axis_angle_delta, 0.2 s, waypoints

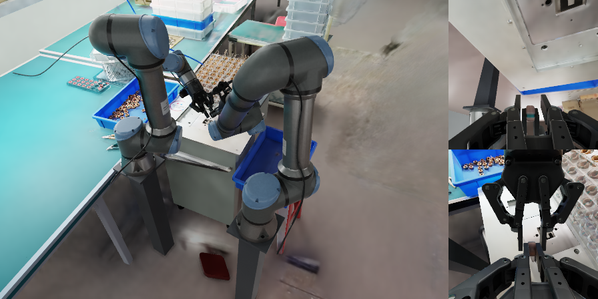R 348 121 126, 15 69 -71, 98 -21 0, 12. L 353 143 111, -15 -69 -71, 98 -21 0, 30. Camera -547 -486 962, 61 37 -70, 52 -85 0

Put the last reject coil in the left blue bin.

right position: 0.0 0.0 0.0; rotation: 0.12 -0.36 0.92 0.1; gripper: 0.0
left position: -0.1 0.0 0.0; rotation: -0.58 0.51 0.64 0.1; gripper: 0.0
